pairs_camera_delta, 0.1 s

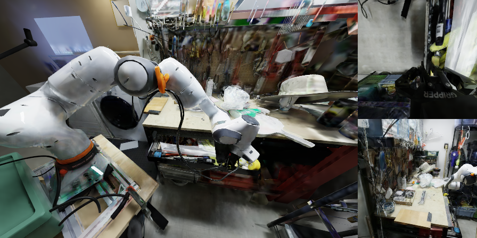R 281 279 613, -1 81 59, 19 -57 80, 25. Camera 442, -2 -81 -59

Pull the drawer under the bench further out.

position x=+8 y=+4 z=+2 rotation rx=+0.3 ry=+0.0 rz=-1.9 grip=+1
